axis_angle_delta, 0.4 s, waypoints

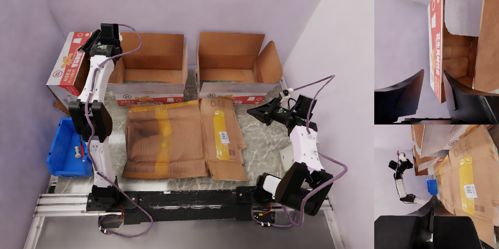R 286 -262 226, 68 66 -32, -11 -33 -94, 0. L 535 402 305, 61 69 -39, -5 -46 -89, 48. Camera -191 45 943, 50 -6 -86, -5 -100 4

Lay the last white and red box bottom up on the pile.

right rotation: -0.13 0.88 0.46 0.4
left position: 0.3 -0.1 -0.9; rotation: 0.15 0.92 -0.36 1.1
